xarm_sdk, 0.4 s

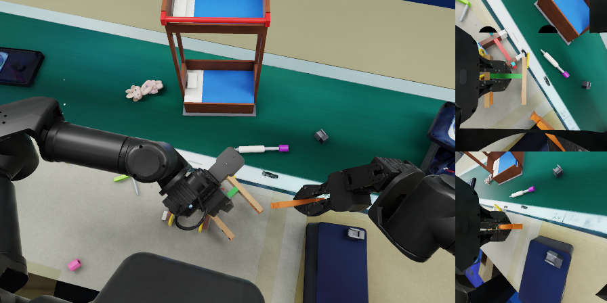R 345 -174 145, -6 46 -89, -95 -30 -9, 14. L 322 17 72, 21 -14 -97, -55 -83 0, 14. Camera 126 -43 881, 38 10 -92, 25 -97 0
right.set_servo_cartesian([344.6, -173.5, 144.9, -174.0, 27.1, -70.0])
right.set_gripper_position(110)
left.set_servo_cartesian([321.6, 17.2, 72.4, 179.9, -14.9, -33.7])
left.set_gripper_position(110)

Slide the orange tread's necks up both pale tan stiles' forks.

right.set_servo_cartesian([269.7, -132.3, 103.1, -179.6, 38.9, -42.5])
right.set_gripper_position(0)
left.set_servo_cartesian([321.6, 17.4, 72.3, 179.8, -14.9, -33.7])
left.set_gripper_position(0)
